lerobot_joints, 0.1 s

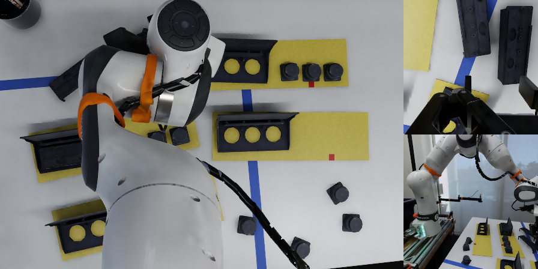R joints 24 40 -19 -105 30 149 56, 676 74 119, 13 8 -99, 94 31 15, 63. Camera 458 72 966, 5 -7 -100, -11 -99 6
{"j1.pos": 24.0, "j2.pos": 39.8, "j3.pos": -19.3, "j4.pos": -104.5, "j5.pos": 30.0, "j6.pos": 149.4, "j7.pos": 56.1, "grip.pos": 72}

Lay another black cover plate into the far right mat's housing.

{"j1.pos": 24.9, "j2.pos": 53.1, "j3.pos": -19.5, "j4.pos": -86.4, "j5.pos": 27.3, "j6.pos": 144.0, "j7.pos": 62.5, "grip.pos": 72}
